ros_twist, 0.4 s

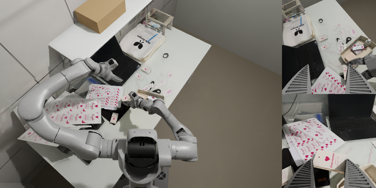R 472 121 115, 50 52 -69, 73 -69 1, 85. L 529 177 381, 43 -33 -84, -81 -55 -20, 97. Camera -138 2 1374, 46 1 -89, 2 -100 0

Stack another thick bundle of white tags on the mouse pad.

right_twist: {linear: {x: -0.096, y: 0.069, z: -0.011}, angular: {x: 0.01, y: 0.01, z: 0.06}}
right_gripper: {position: 0.064}
left_twist: {linear: {x: 0.000, y: 0.000, z: 0.000}, angular: {x: 0.00, y: 0.00, z: 0.00}}
left_gripper: {position: 0.098}
